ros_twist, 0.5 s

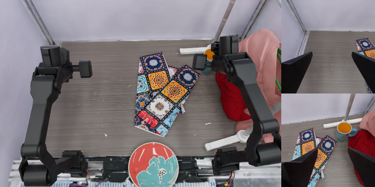R 377 -261 268, 68 5 -73, -5 -99 -12, 65. L 351 303 302, 77 0 -63, 1 -100 1, 86. Camera -159 15 977, 49 2 -87, -1 -100 -3

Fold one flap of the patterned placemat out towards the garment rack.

right_twist: {linear: {x: 0.055, y: 0.164, z: -0.166}, angular: {x: 0.25, y: 0.58, z: -0.47}}
right_gripper: {position: 0.038}
left_twist: {linear: {x: 0.000, y: 0.000, z: 0.000}, angular: {x: 0.00, y: 0.00, z: 0.00}}
left_gripper: {position: 0.086}
